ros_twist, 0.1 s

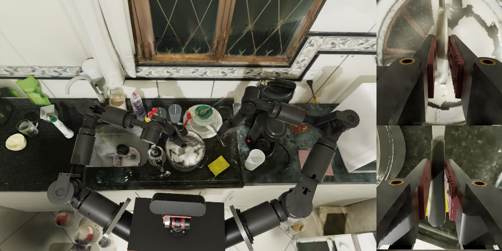R 409 -196 345, 12 14 -98, 41 -91 -8, 14. L 357 0 346, 16 -30 -94, -87 -49 1, 12. Camera -131 -18 1432, 48 1 -88, 5 -100 2

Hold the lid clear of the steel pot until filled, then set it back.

right_twist: {linear: {x: 0.000, y: 0.000, z: 0.000}, angular: {x: 0.00, y: 0.00, z: 0.00}}
right_gripper: {position: 0.009}
left_twist: {linear: {x: -0.063, y: 0.157, z: 0.051}, angular: {x: 0.14, y: 0.24, z: 0.33}}
left_gripper: {position: 0.000}
